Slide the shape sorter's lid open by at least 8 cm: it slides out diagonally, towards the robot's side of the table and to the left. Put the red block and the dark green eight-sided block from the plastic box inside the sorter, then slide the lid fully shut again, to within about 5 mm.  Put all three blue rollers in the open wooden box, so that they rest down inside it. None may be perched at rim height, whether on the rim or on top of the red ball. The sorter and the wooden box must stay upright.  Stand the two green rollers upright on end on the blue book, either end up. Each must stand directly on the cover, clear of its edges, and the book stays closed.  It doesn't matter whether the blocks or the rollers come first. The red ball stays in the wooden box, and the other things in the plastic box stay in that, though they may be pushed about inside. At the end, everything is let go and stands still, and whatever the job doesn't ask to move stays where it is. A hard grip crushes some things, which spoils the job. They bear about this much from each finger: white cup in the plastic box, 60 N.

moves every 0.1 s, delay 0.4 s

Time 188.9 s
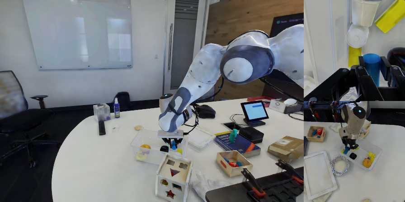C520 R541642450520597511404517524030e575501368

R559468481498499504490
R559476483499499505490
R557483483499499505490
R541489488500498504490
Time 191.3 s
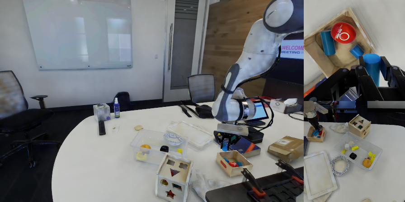C520 R612637435504600500407504536030e612475380

R517503498502498501490
R515503499
R514503500
R514503500
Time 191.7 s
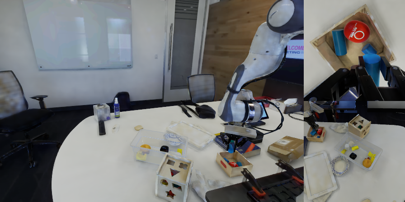C520 R619639434502600499407503537030e618475383

R514504500502499500490
R513504499
R511504500
R509503501
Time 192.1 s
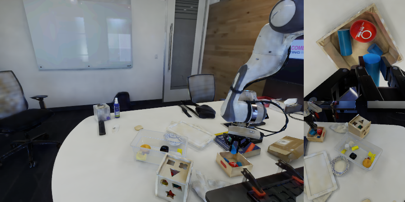C520 R622639433501600499407502537030e621475384

R506502501503498500490
R505502501503498500490
R505501501502498499490
R505501501
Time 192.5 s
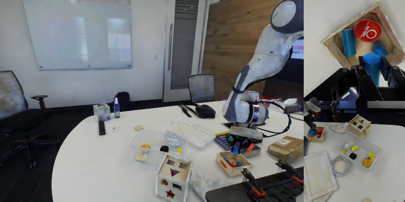C520 R624640433501600498407501537030e623475385

R503501501
R503500501
R502500501
hold
